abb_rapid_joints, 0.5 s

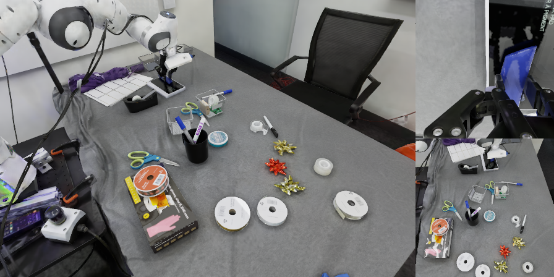R joints 13 67 14 -61 6 132 -81, 715 346 39, -2 31 -95, -100 -6 0, 31. Camera 264 -721 618, 40 62 -67, 82 -57 -5
MoveAbsJ [12.7,67.2,14.3,-60.8,5.7,131.9,-80.6], vmax, fine, tool0;
g_MoveTo 31.5;

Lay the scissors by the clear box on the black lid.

MoveAbsJ [12.2,65.1,14.4,-62.8,6.0,131.6,-81.0], vmax, fine, tool0;
g_MoveTo 45.7;
